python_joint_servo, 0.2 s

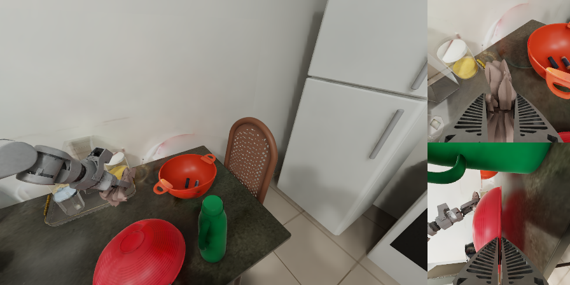R joints -104 -1 -14 -115 59 -32 22, 234 148 69, 61 77 -19, -12 -15 -98, 3. L joints 53 82 1 -111 -90 53 17, 564 411 149, 59 -4 -80, -18 -98 -9, 58. Base. Camera 48 24 679, 85 0 -53, 0 -100 0
right.servo_j([-1.812, -0.017, -0.252, -2.008, 1.024, -0.559, 0.382])
right.gripper.move(0.003)
left.servo_j([0.917, 1.425, 0.023, -1.936, -1.567, 0.920, 0.305])
left.gripper.move(0.058)
base.move(0.000, 0.000, 0.000)

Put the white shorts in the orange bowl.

right.gripper.move(0.000)
left.servo_j([0.583, 1.257, 0.219, -1.899, -1.626, 1.076, 0.461])
left.gripper.move(0.018)
